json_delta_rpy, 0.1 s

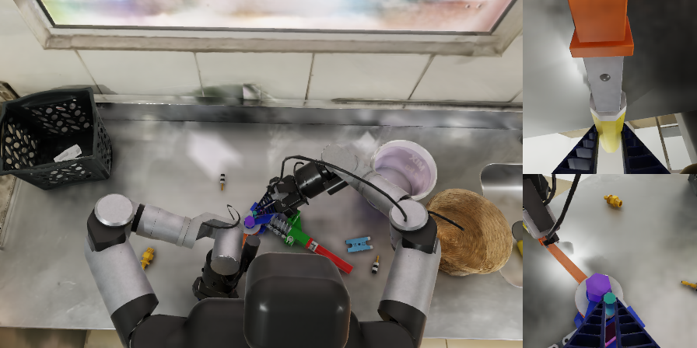R 371 39 72, -37 80 -48, 90 43 2, 11. L 93 156 23, -44 18 -88, -37 -93 0, 24. Camera 7 32 1181, 40 0 -92, 3 -100 1

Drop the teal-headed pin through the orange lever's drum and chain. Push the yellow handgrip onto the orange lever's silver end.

{"right": {"position": {"x": 0.6, "y": -0.3, "z": 0.5}, "grip": 0.00}, "left": {"position": {"x": 3.7, "y": -1.4, "z": -0.1}, "grip": 0.00}}
